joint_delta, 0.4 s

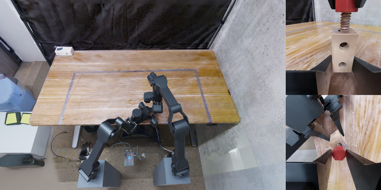R joints 16 119 110 -83 5 -67, 377 -157 122, -3 -10 -99, 99 -11 -1, 21. L joints -42 133 58 66 15 3, 378 -152 39, 53 -83 -17, -85 -53 0, 25. Camera -82 -25 980, 53 -4 -85, -4 -100 2

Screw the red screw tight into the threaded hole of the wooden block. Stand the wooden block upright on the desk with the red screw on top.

R499508506502500499490 L499496500497497503489
